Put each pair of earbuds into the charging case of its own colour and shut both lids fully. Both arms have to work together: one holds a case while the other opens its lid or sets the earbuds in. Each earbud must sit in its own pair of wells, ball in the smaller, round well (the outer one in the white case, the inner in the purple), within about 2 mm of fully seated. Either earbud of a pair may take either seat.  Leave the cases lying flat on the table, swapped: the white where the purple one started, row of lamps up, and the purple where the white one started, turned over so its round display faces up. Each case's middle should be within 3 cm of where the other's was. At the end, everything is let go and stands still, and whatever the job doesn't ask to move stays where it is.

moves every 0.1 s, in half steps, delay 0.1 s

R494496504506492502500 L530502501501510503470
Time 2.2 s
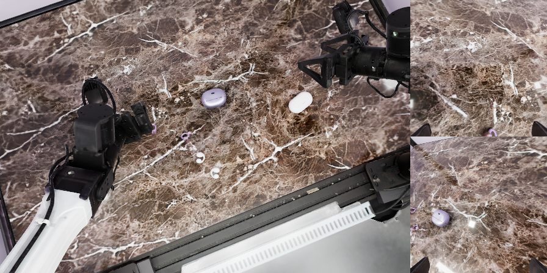C579 R555645322432561541568533565096 L456668294501568573594474524095

R488494508510482506500 L561504505502518505470
R481490510516474509500 L588506505504528506480
R481488510516476509500 L572502509504522506500
R478480511520472510500 L569492517508522507500
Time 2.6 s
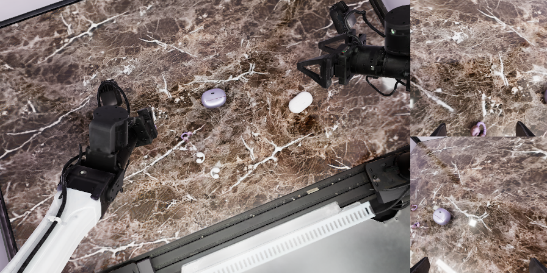C579 R555646323430560538565532569096 L464671292506570571595475516066

R477476510523470513500 L572482525512524507500
R474474516524466514500 L589478530514530508500
R478474513523472513500 L576474531515524506500
R476470512524470514500 L575470534517524505500
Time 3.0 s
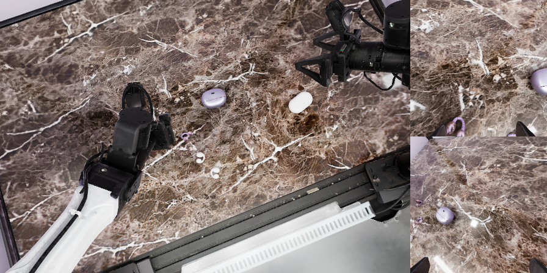C579 R553647324424556533556531577096 L474674291513572569597478505066

R473462513526468517500 L577470533517526505500
R472460517527464518500 L596474534517530507500
R476462516524472514500 L579472530516526504500
R472452517527470518500 L579472530516526504500
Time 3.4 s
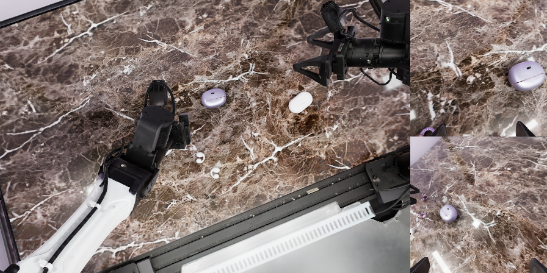C579 R551648324419553526546528584096 L484675292519571568598480493066

R471446518531468519500 L579472528516526504500
R469446522533464520500 L599474531516532504500
R477454519527472518500 L585474525514528503500
R476452516527470518500 L585476524514528503500
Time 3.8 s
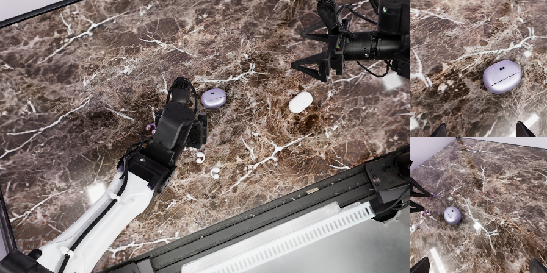C579 R549646326414547520534524591096 L494675293525570567597484482066

R475452514527468518500 L585476524514528503500
R473452519531464519500 L604478525516532504500
R479458515526472517500 L586480517512528503500
R480460511526470517500 L586482515512528503500
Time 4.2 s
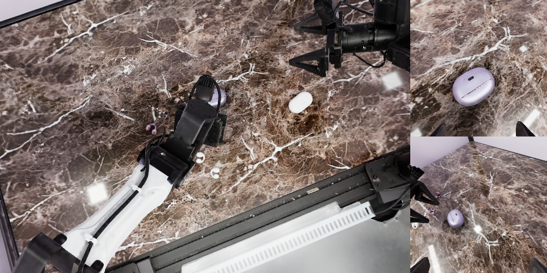C579 R547645327410542513522518596096 L505676294531569566594487470066

R480458511527468518500 L586478517512530503500
R476456516529464520500 L601478521511534504500
R483462515524472516500 L585482513509530504500
R485466509524470516500 L586488507507530505500
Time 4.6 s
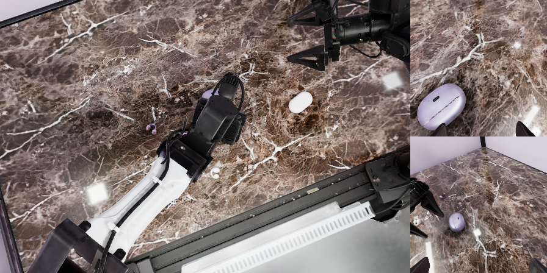C579 R544643329407537505510511599096 L516676296537567564590490458066

R484464507524468516500 L584492506506530507500
R482464512526464517500 L601490511508534507500
R488472508518472514500 L582488505507530505500
R490474504516470513500 L584490501507530505500
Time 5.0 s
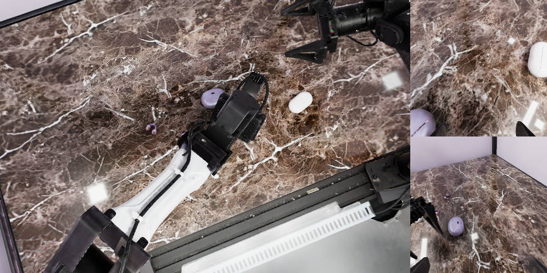C579 R542641331405532497497502600096 L527677298543568560585493448066

R491476501516470513500 L584492501506532507500
R486472507520466515500 L600490510507534505500
R492476503516472513500 L581490502505530504500
R496478500514472512500 L579494495504530506500
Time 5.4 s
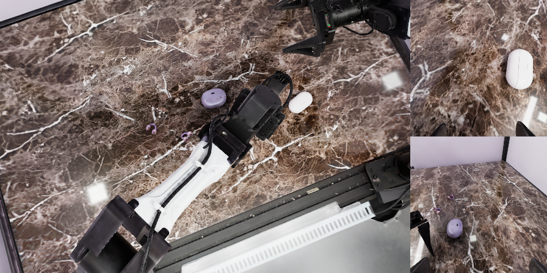C579 R540640333405529488485494599096 L537677299548568556578496438066

R498480499513472512500 L571494494504530506500
R495478502512472513500 L576490503507528505500
R497480503510474513500 L572492497505528504500
R501484496506478511500 L561494494503524503500
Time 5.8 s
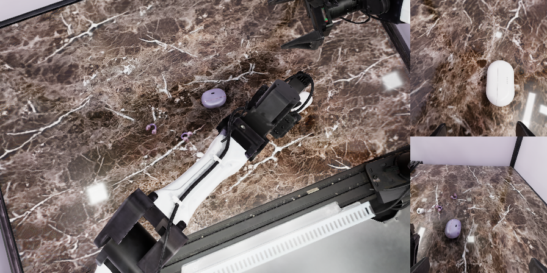C579 R538639334406528480475486596096 L546678300552569551571498430066

R498480499510472513500 L542492493503518503500
R496476500514468514500 L526490493502514501500
R492474503513466516500 L517486494503510499500
R501482492506474513500 L517484496503508497500
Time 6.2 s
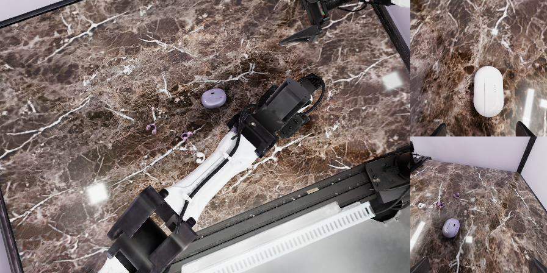C579 R536638337408527472465478591096 L550679299553570548567500426066

R504484484502476512500 L518482499503508497500
R504480484501476513500 L518482499503508497500
R496472494507472516500 L517482500503506497500
R495474491507472516500 L513488499503504497500
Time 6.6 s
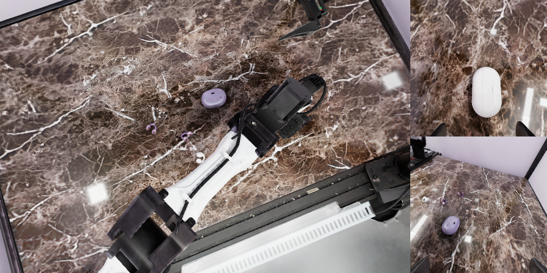C579 R535638339411528463456471585096 L551678299555569547565500424066

R502478484499478513500 L508498497
R509480473492486510500 L503504497
R510476474488492508500 L500504500
R506472481489496511500 L497504501
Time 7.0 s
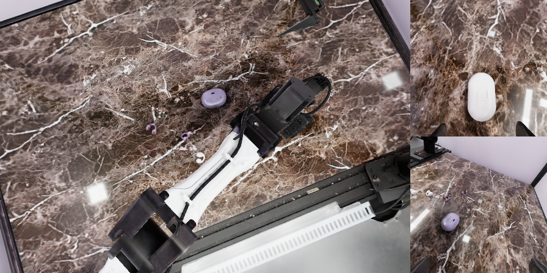C579 R535639340415528456448466579096 L553677299556569546564500423066

R501472487489498511500
R499472491491498511500
R499474493492500510500
R500480496493500506500
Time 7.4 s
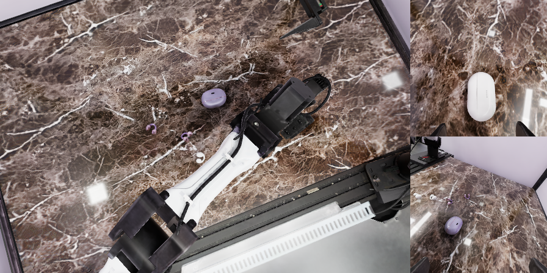C579 R535637338415525455448466579096 L553677299556569546564500423066

R499492497
R500496500
hold
hold
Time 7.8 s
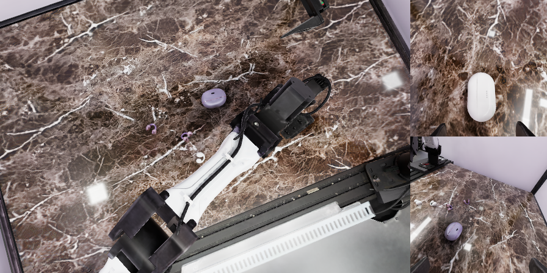C579 R535635338414522454449467580096 L553677299556568547564500423066

R499504502
R500506500 L497504501
R500506500 L497502501
R500506500
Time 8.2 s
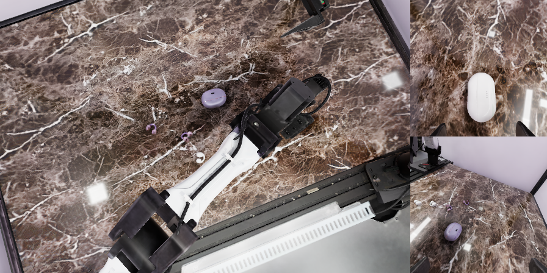C579 R535635338414522454449467579096 L553677299556568547564500423066

R500506500
R500506500
R499506502
R500504500
R500506500
R500504500
R500504500
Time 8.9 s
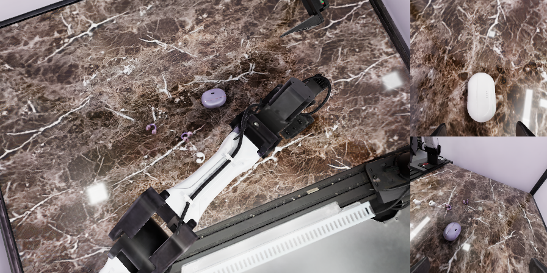C579 R535635338414522454449466579096 L553677299556568547564500423066

R501504498
R503504499
R503504499 L511516509
L522530515499502502500
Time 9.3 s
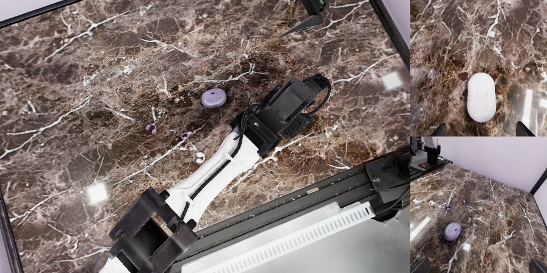C579 R535635338414522454449467579096 L553677299556568547564500423066

L521528517
L523528518
L523520513
L526506517
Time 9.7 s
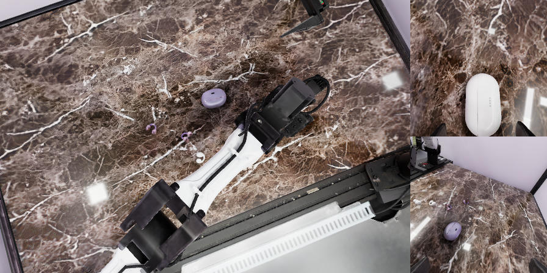C579 R535635338414522454449467579096 L555684301555570546564500423066

L524504514
L520508508
L520506508
L519506506
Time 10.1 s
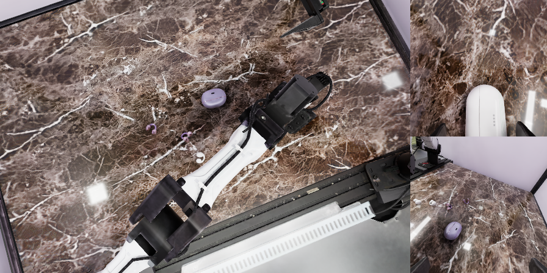C579 R535635338414522454449467579096 L557687304555569546564500423066

L519504506
L520504504
L518502503
L515500500
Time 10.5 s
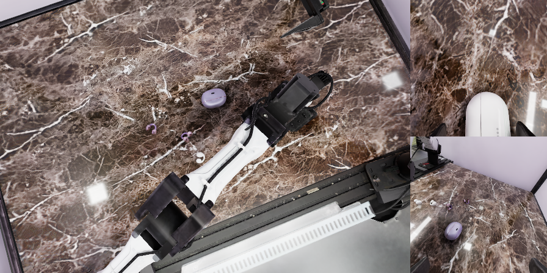C579 R535635338414522454449468580096 L559689306555569546564500423066

L512496496
L510492496
L512488496
L512488496
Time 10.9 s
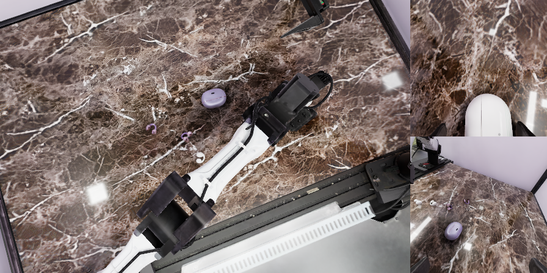C579 R535635338414522454449468580096 L559690306555570546564500423066

L512488496
L510490496
L508496497
L503502497
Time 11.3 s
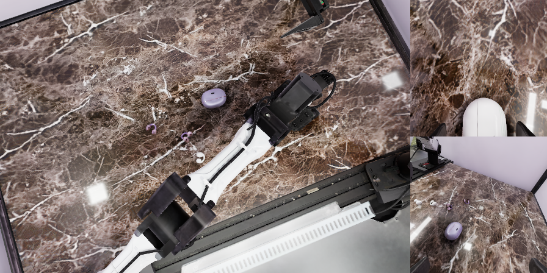C579 R535635338414522454449468580096 L561688306556569546564500423066

hold
L497502501
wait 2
L497500501500500500495
L497502501500500500495
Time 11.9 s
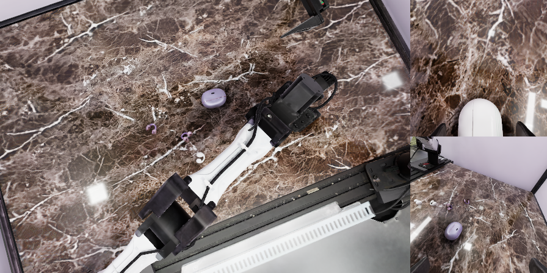C579 R535635338414522454449468580096 L561688305556569546563500423065

L497500501500500500492
L497502501500500500492
L497500501500500500492
L497502501500500500492
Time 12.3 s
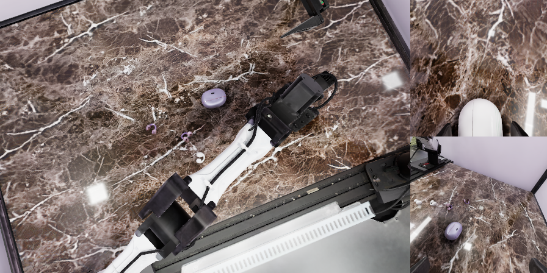C579 R535635338414522454449467580096 L561688305556569546563500423055

L497502501500500500492
L497502501500500500492
L497500501500500500492
L497500501500500500492
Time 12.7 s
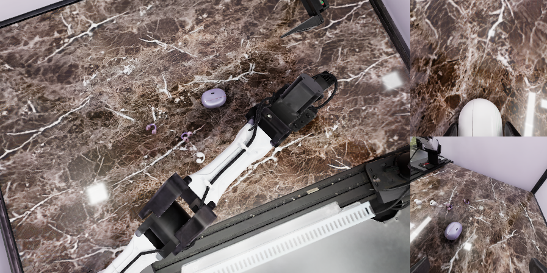C579 R535635338414522454449467580096 L561688305556569546563500423044

L497502501500500500492
L500502500500500500492
L500500500500500500495
L500502500500500500495
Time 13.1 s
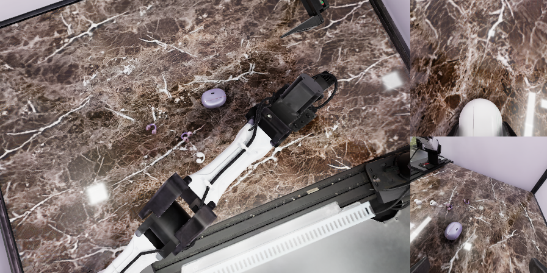C579 R535635338414522454449467580096 L561688305556569546563500423040

L500502500500500500506
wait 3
L491472494
L486444488
L484444487
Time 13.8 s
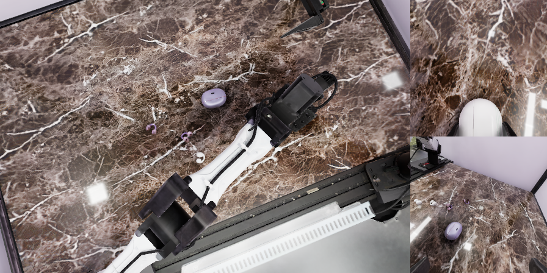C579 R535635338414522454449467580096 L561688305556569546563500423040

L476426486508504501500
L471410491517510500500
L468402494530516499500
L471392508545522496500
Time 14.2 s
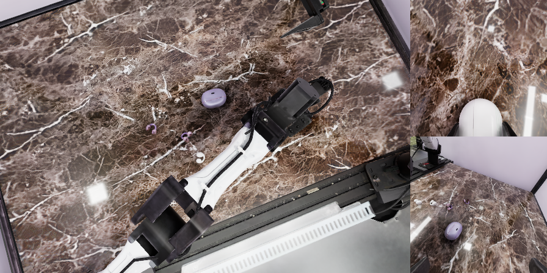C579 R535635338414522454449467580096 L557688301554572544561502421040

L473388519557526493500
L475384529562528491500
L478382532565528488500
L482378534568530486500
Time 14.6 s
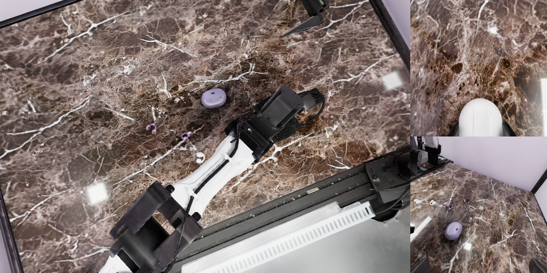C579 R535635338414522454449467580096 L549686300557567548550517415040

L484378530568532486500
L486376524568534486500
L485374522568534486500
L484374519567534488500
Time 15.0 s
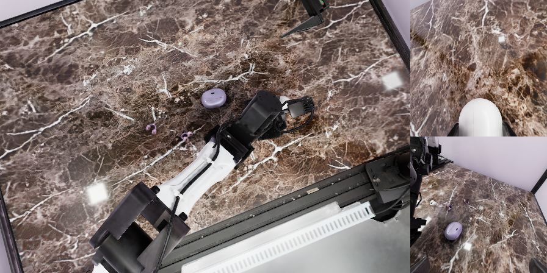C579 R535635338414522454449467580096 L543683303564556553538537415040

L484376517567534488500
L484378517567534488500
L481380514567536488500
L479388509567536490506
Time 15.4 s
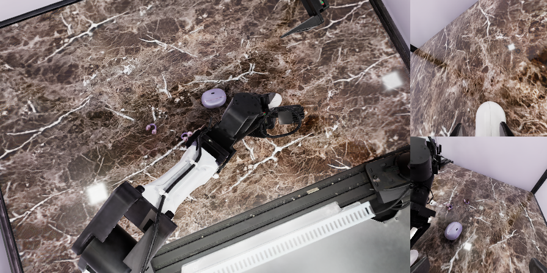C579 R535635338414522454449467580096 L538677306572543555526557422036

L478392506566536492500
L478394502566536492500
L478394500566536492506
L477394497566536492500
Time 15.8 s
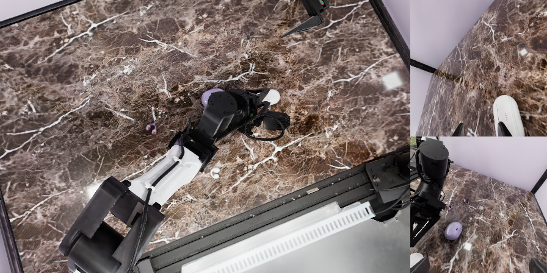C579 R535635338414522454449467580096 L533672309580531552515574434032

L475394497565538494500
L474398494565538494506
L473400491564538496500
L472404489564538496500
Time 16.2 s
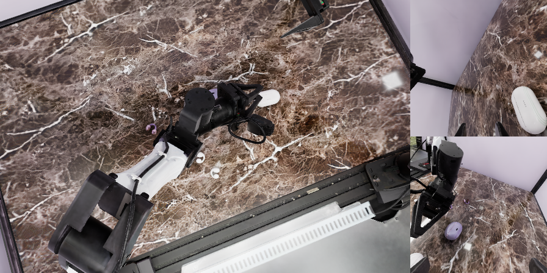C579 R535635338414522454449467580096 L528666312587519546506588452027

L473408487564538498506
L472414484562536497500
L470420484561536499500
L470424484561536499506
